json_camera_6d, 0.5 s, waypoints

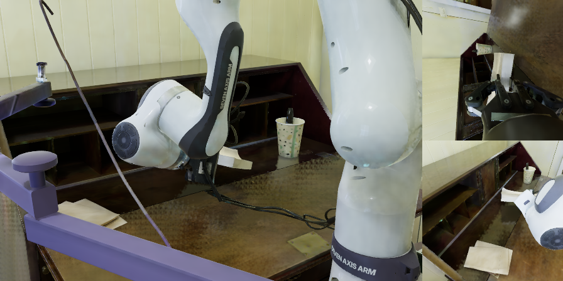R -1 40 1153, 45 11 89, -17 98 -3, 27. Camera 468, 0 -95 -30
{"arm": {"position": [-0.001, 0.040, 1.153], "rotation": [0.877, 0.139, -0.461, -0.174, 0.984, -0.035], "gripper": 0.027}}

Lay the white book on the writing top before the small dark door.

{"arm": {"position": [-0.001, 0.065, 1.162], "rotation": [0.877, 0.145, -0.457, -0.179, 0.983, -0.032], "gripper": 0.000}}
